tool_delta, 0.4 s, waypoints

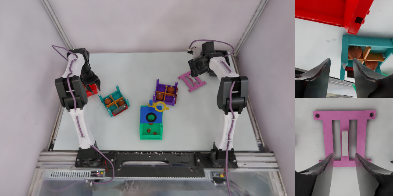R 268 880 676, -26 85 46, 87 -1 50, 36. L -329 878 561, 3 99 -12, 80 5 60, 36. Camera 968, -2 87 50, 100 3 0

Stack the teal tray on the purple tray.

R500500500500500500499 L493503489495497507499
